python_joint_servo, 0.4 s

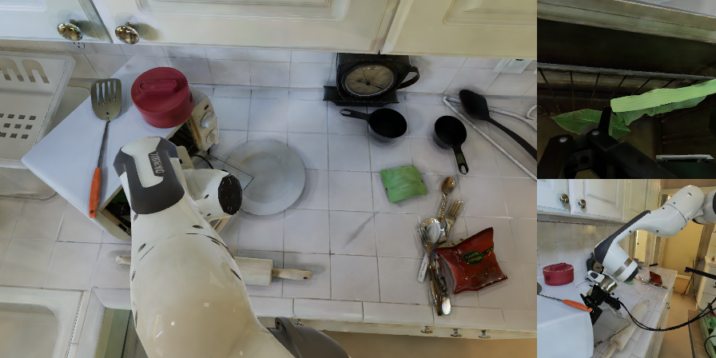R joints 7 23 14 -117 93 150 -126, 621 311 96, 35 72 -60, -90 45 1, 87. Camera 261 16 887, 41 -3 -91, -8 -100 -1
arm.servo_j([0.128, 0.395, 0.247, -2.041, 1.617, 2.626, -2.191])
arm.gripper.move(0.087)

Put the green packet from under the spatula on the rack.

arm.servo_j([0.128, 0.388, 0.247, -2.045, 1.617, 2.625, -2.190])
